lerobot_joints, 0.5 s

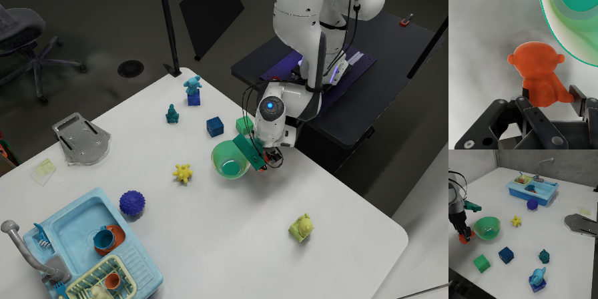R joints 3 33 6 -137 -18 158 -142, 409 77 60, -19 -8 -98, -19 -97 12, 55. Camera 948 384 989, -40 -39 -83, -70 71 0
{"j1.pos": 2.6, "j2.pos": 33.1, "j3.pos": 6.3, "j4.pos": -137.1, "j5.pos": -17.5, "j6.pos": 157.5, "j7.pos": -141.9, "grip.pos": 62}

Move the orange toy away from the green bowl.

{"j1.pos": 1.2, "j2.pos": 31.5, "j3.pos": 7.5, "j4.pos": -138.3, "j5.pos": -16.1, "j6.pos": 156.5, "j7.pos": -143.2, "grip.pos": 17}
